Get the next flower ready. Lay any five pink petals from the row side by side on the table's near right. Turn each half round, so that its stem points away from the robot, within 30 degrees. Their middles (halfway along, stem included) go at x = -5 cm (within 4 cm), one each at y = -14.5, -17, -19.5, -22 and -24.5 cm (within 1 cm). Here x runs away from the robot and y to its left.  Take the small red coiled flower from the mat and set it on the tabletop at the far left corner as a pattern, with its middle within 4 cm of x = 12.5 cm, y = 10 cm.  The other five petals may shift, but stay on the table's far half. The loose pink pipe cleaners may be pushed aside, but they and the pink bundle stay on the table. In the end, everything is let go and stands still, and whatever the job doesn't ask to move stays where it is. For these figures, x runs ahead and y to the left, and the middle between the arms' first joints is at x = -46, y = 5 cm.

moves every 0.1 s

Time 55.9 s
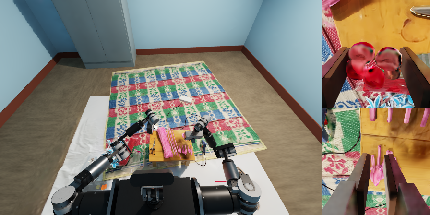C549 R556771393499598521400500492011e607762359 L471782421500600500488500401039e411729365

L508525501
L501521500e496504501
L500512500e495499502
L498507501
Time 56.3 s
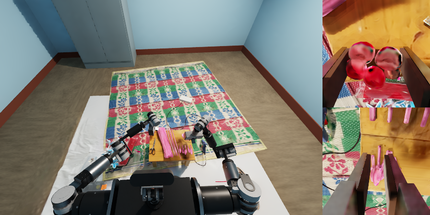C549 R556771393499598521400500492011e607762359 L472789421500600500488500401039e412730365

L500505500
L500503499500500500518
L500501499500500500518
L500500500500500500508
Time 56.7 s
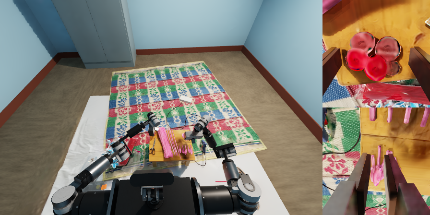C549 R556771393499598521400500492011e607762359 L472790421500600500488500401056e411730365

hold
hold
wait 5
L500494500
L500487500
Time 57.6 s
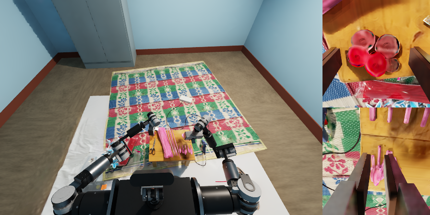C549 R556771393499598521400500492011e607762359 L472788421500600500488500401056e411729365

L500479500
L499473500
L492471498
L486471495
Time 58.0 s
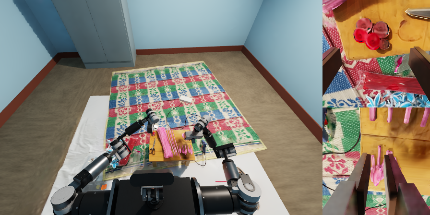C549 R556771393499598521400500492011e607762359 L470777419500600500488500401056e409726367

L479475492
L474478490
L479485493e477502506
L486490496e483498505
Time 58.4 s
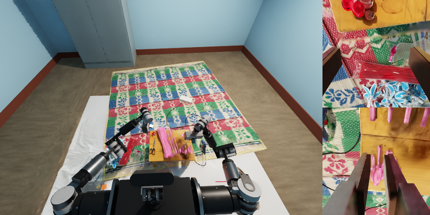C549 R556771393499598521400500492011e607762359 L461769416500600500488500401056e401727369

L492494498
L498499499
hold
hold
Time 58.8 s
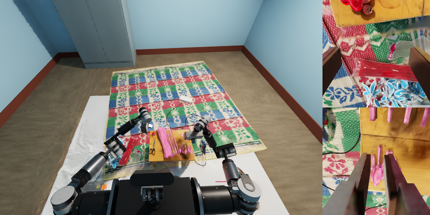C549 R556771393499598521400500492011e607762359 L460768415500600500488500401056e399727369

hold
hold
hold
hold
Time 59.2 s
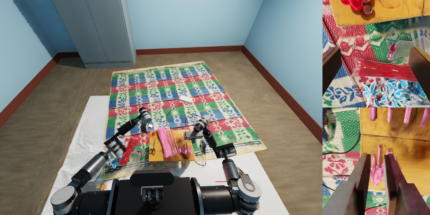C549 R556771393499598521400500492011e607762359 L460768415500600500488500401056e399727369

hold
hold
hold
hold
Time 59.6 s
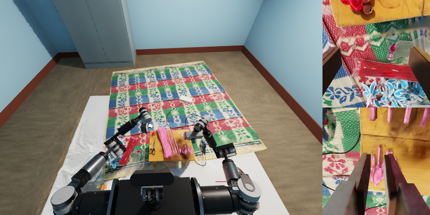C549 R556771393499598521400500492011e607762359 L460768415500600500488500401056e399727369

hold
hold
hold
hold
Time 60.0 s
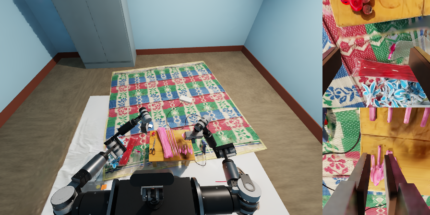C549 R556771393499598521400500492011e607762359 L460768415500600500488500401056e399727369

done
